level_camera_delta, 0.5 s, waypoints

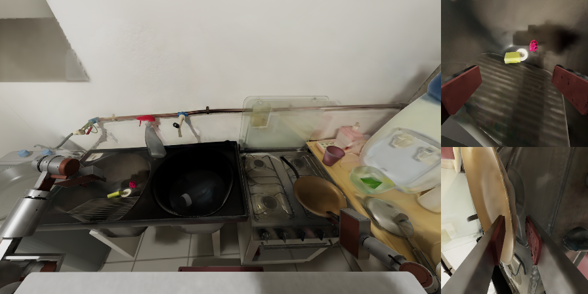R 504 699 306, -4 61 79, 3 79 -61, 23. L -672 666 475, -14 91 38, 94 0 35, 83. Base. Camera 753, 0 66 75, 100 0 0

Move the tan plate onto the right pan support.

R497488489499500499501 L500500500499500500501
